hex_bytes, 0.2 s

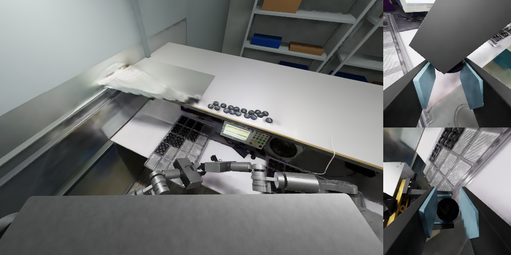R 74 694 276, -68 67 29, 73 61 30, 28. L 58 713 258, 72 62 31, 51 -17 -84, 32. Base. Camera 839, 0 79 62, 100 0 0

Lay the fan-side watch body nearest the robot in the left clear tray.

8068078008048087FAB8F80580C802800800800BA4800800800
